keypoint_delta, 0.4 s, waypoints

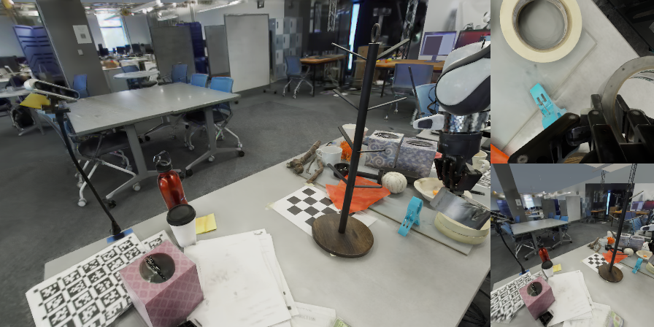R 496 381 493, 6 98 -21, -16 -20 -97, 17. Camera 539, -3 46 89, 100 6 0

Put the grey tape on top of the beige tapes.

R517517520550487546573500579
